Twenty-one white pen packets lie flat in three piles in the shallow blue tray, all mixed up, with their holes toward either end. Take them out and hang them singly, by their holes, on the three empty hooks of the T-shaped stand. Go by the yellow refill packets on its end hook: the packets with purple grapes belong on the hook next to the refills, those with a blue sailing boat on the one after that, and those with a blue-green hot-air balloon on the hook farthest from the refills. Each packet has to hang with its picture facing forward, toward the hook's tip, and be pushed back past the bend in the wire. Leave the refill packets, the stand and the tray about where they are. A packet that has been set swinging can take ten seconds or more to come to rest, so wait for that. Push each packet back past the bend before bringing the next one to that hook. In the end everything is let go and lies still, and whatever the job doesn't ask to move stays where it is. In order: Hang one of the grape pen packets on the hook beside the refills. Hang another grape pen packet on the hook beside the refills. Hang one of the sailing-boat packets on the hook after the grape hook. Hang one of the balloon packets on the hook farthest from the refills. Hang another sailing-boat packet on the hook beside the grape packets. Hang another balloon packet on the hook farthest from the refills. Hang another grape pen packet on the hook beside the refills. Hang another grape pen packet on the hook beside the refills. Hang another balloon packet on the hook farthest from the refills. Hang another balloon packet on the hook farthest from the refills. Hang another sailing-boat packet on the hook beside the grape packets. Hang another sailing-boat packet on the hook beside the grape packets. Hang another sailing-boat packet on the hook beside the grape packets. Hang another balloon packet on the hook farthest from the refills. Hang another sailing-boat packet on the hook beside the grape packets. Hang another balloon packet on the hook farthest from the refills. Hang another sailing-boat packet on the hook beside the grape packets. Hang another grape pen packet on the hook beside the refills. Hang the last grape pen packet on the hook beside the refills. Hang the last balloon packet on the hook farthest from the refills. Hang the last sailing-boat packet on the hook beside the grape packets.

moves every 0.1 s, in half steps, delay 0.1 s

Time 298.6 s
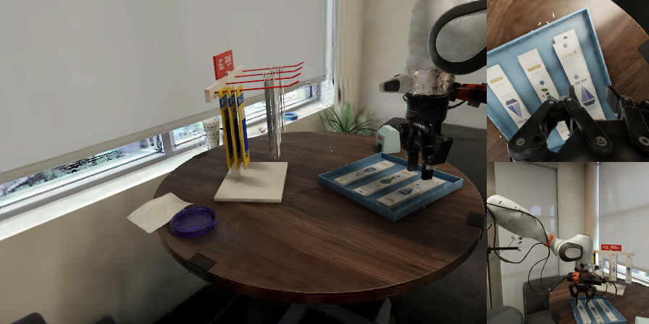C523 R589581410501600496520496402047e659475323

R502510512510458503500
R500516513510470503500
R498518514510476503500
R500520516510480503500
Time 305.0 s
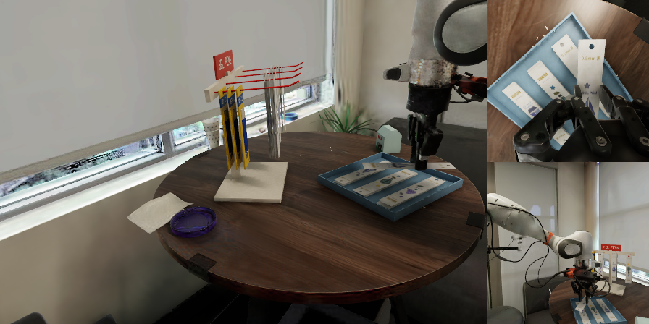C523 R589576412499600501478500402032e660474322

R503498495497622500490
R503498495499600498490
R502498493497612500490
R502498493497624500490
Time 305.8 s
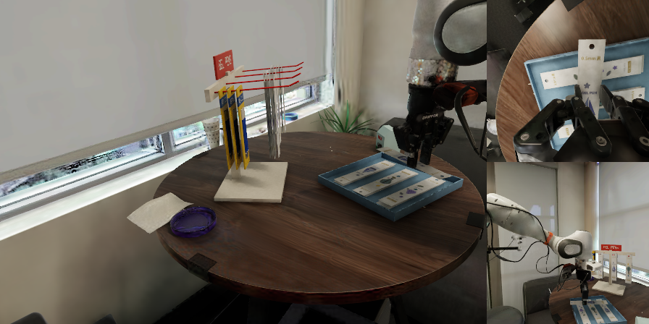C523 R589576413499600500403499475032e660474321

R500500490497612500490
R501500492497624500490
R501500492497602500490
R501500492497614500490
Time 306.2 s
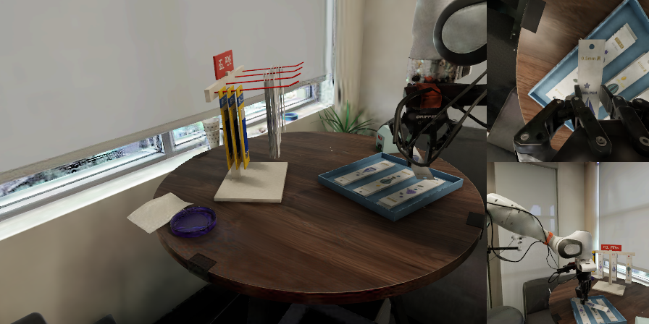C523 R589576413499600501405499530032e660474321

R501500492497624502490
R503500490497602502490
R490472497491574515490
R481444505490550529490
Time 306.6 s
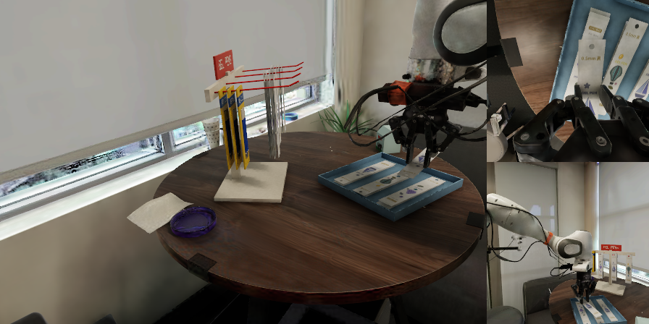C523 R589576413498600500433499574032e660474321

R466424519488540540490
R460414529488536546490
R451416538486534547490
R445424543486532547490
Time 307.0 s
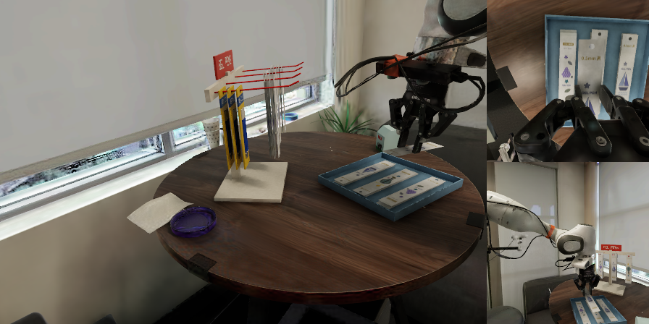C523 R582564417476597496453491588032e662474320

R439432548487530548490
R434440552487530548490
R430448560489530547490
R428452564489530547490
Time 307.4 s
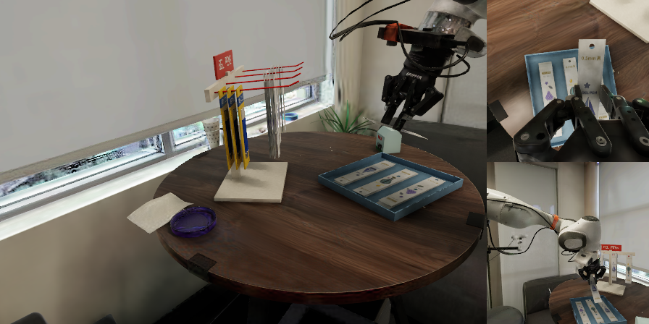C523 R574554421454589495467488594032e662474321

R425456567489530544490
R425458567489530544490
R447474552492522532490
R446476551492522532490
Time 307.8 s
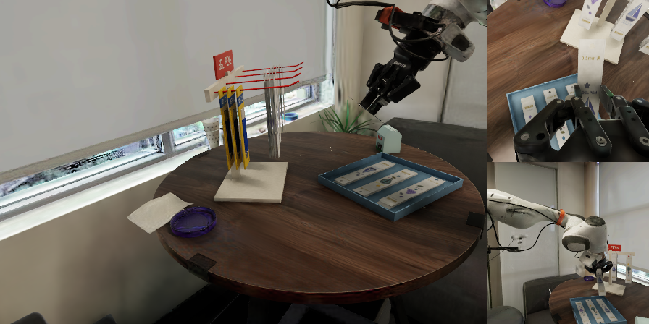C523 R564546429434575498483488598032e660475324

R437474552492524535490
R449480543494520528490
R445482543494520528490
R444484542494520528490
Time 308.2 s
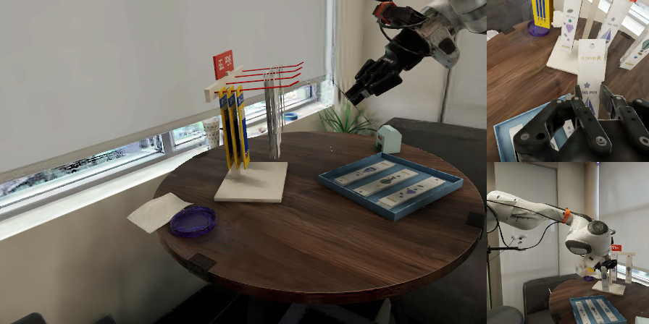C523 R556542435422563502494490599032e657476328

R443484540494520528490
R447490537493522526490
R454494532493520523490
R459498525495518522490
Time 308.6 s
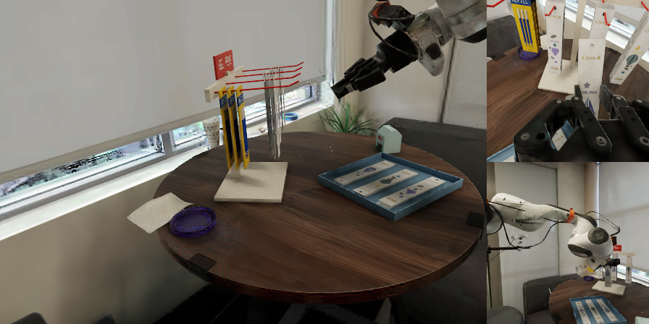C523 R549538439414551507504493600032e654477330

R466500522495516519490
R475504517496514514490
R478506515496514511490
R477506513496514511490
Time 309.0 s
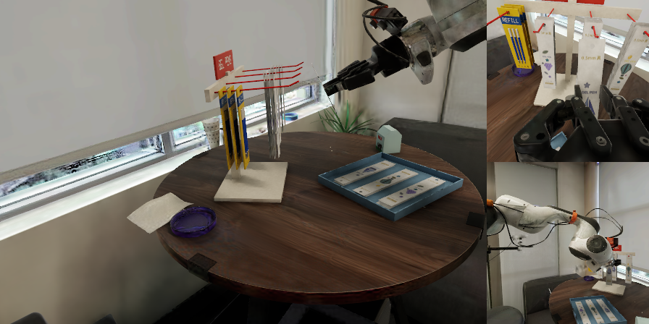C523 R544537441410542511511497599032e653477332

R476506511496514514490
R476508511496514514490
R483512508495512509490
R489514506495508504490
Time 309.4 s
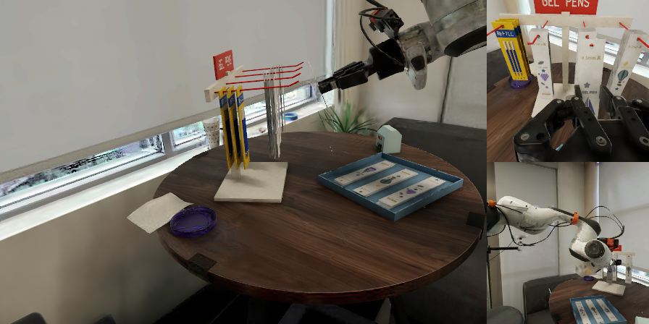C523 R541535443407534515516500599032e651478332

R495514504497506500490
R497512502
R497512502
R497512502
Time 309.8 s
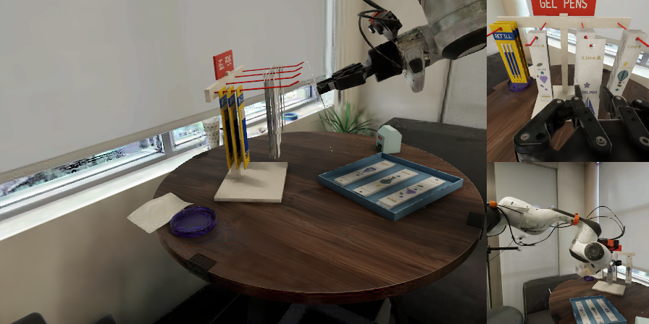C523 R541536443407533515516501599032e651478333

R496512501
R498510501
R500506500
R503502500
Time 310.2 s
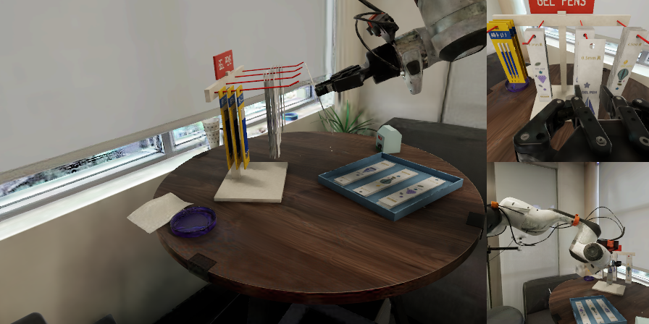C523 R540537443407534517518501598032e650478333

R504500499
R504498499
R504498499
hold
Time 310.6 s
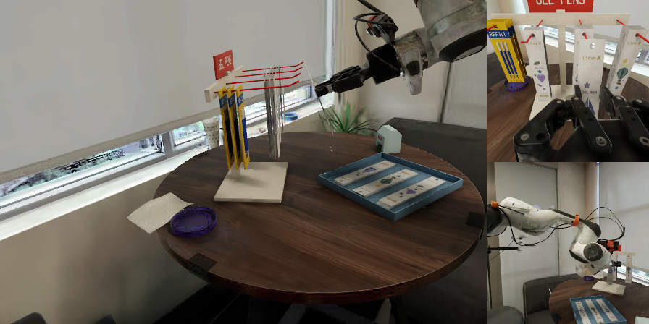C523 R540537444408534517519501598032e650478333

hold
R500498497
R499498496
R500498497
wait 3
R494498499
R488498502
R488498502
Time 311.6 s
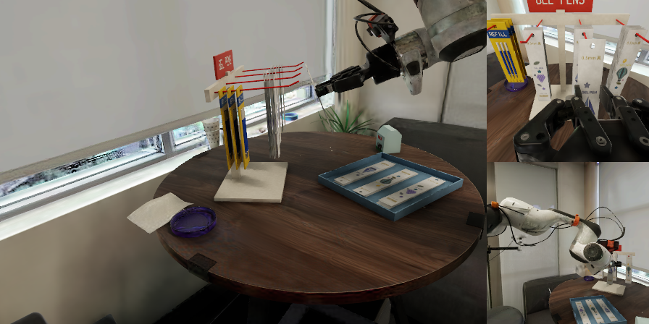C523 R540537444408534517519501598032e650478333

R490498503
R491498505
R492498506
R492498506
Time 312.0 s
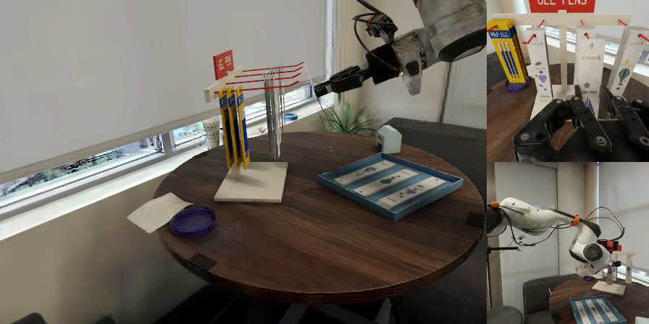C523 R539537443407534517518501598032e650478333

R493498508
R492500506
R494502505
R494504505
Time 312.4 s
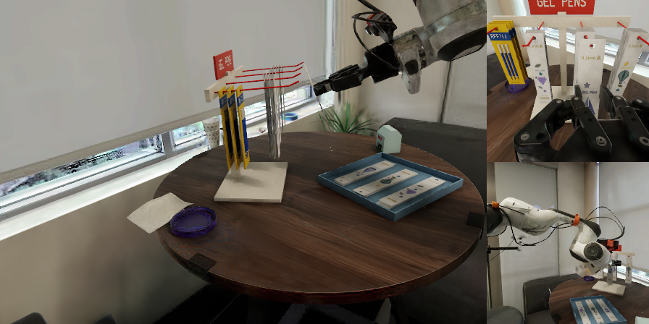C523 R539536444407534517518501598032e650478333

R495504504
R497502502
hold
hold
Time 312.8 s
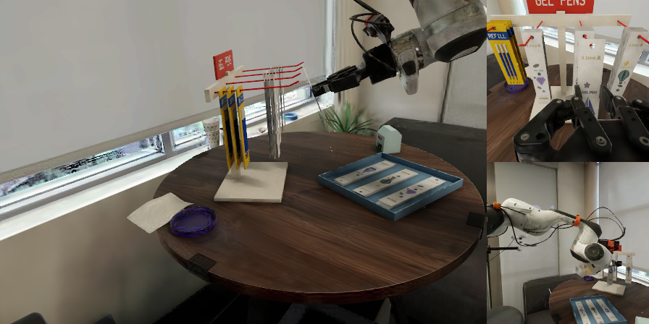C523 R538537444407534517518501598032e649478334

R500498500
R500500500
R497500500
R496500501
R496502501
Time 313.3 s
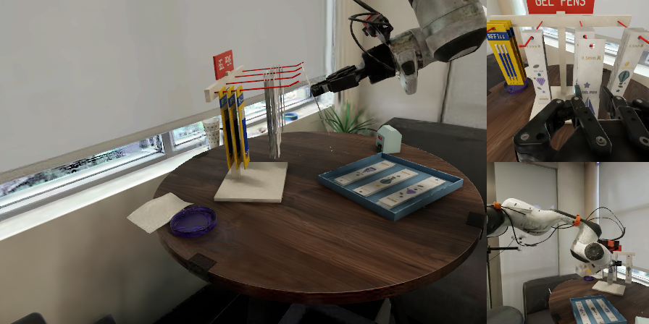C523 R537537444407534517518501598032e649478334

R494502502
R492504503
R491506505
R492504503
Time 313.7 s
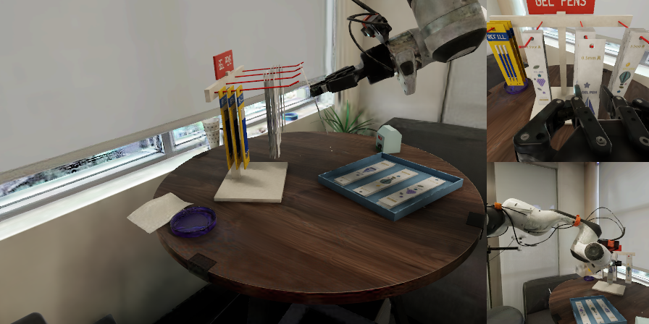C523 R537537444407534517518501598032e649479334

R494504502
R497502502
hold
hold
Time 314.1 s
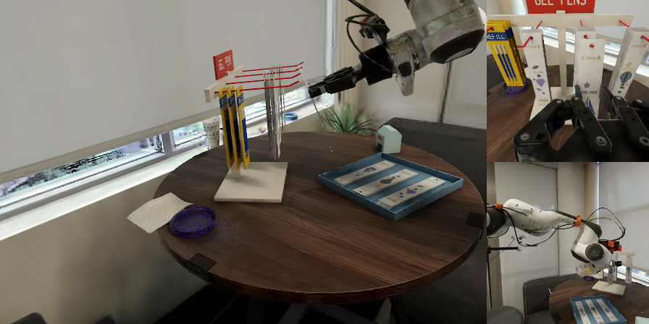C523 R536538444407534517518501598032e648479335

hold
R491504502501500502490
R485508504501500504490
R474512505504500515490
R465514507509500524490
R452514507511498530490
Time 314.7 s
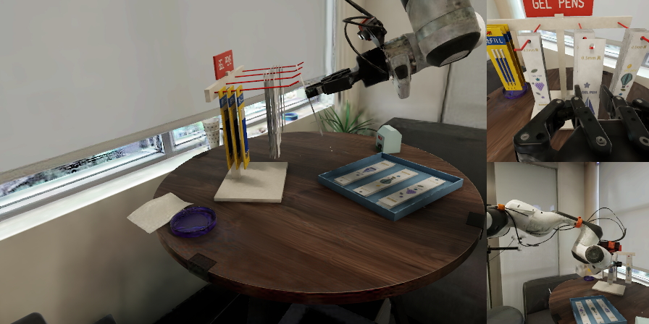C523 R534538445406530518520503598032e647480336

R448510508510496533490
R449504510511494530490
R463500509510494523490
R471498508509496518490
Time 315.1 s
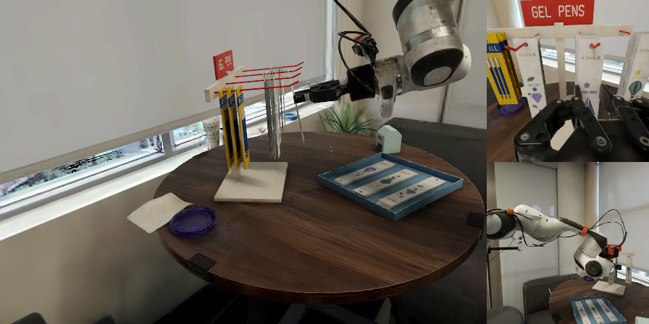C523 R526540446403516520520503598032e643482340

R475498507508496517490
R478498505507496515490
R480496503508496514490
R481496505508496514490
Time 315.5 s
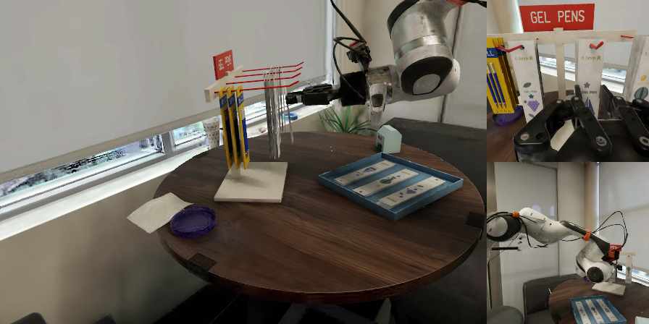C523 R522540447402508520520503598032e640484342

R482496504508496514490
R482496504508496514490
R488496504507496512490
R494496502507496509490
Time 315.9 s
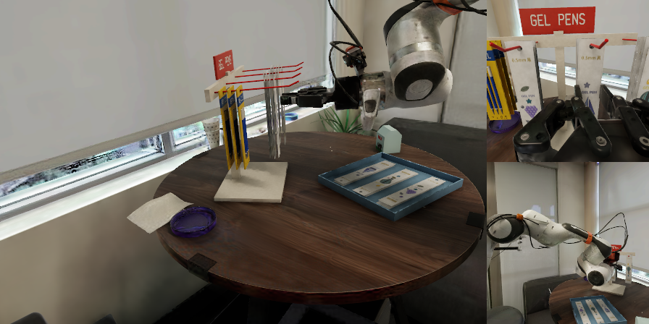C523 R519541447402503520520503598032e638486344

R500496500507496505490
R503496500507496505490
R504496499505496503490
R504496499505496503490
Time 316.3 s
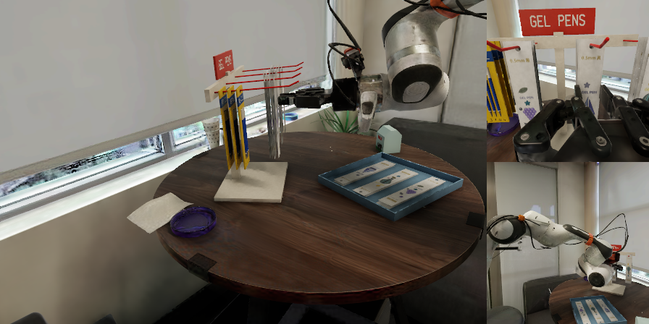C523 R518541448402502520520503598032e637486345

R504496499505496503490
R503496498
R502498496
hold
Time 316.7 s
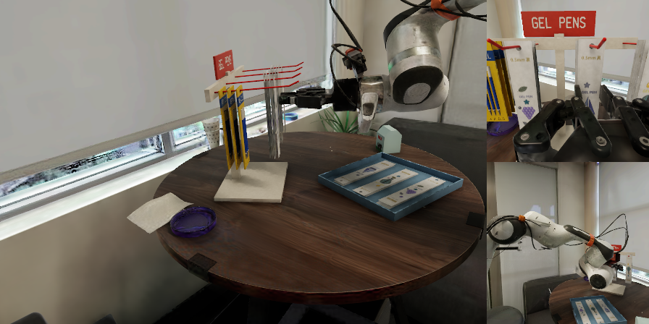C523 R518540448402499519519501598032e637487346

R499500496
hold
hold
hold
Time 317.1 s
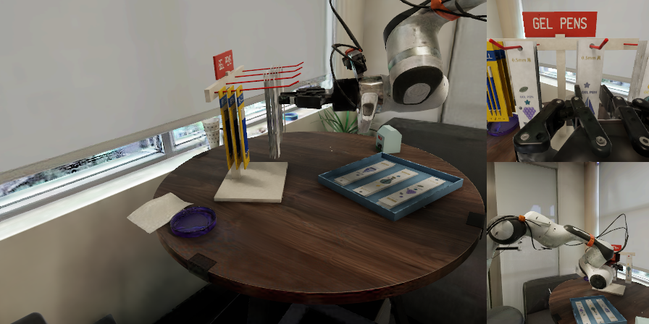C523 R518540448402499518518501598032e637487346

hold
R502500499499500498515
R503500498499500498515
R532500492499500498515
R561500487499500498509
